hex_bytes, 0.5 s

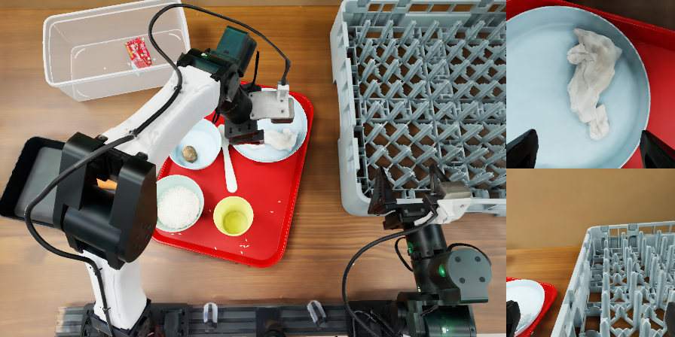R 263 596 186, -10 5 99, 99 11 9, 94. L 10 694 318, 41 91 4, 3 3 -100, 65. Camera 789, 0 95 31, 100 0 0

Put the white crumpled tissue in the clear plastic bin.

80080080080080080000085082EAB3806804808476
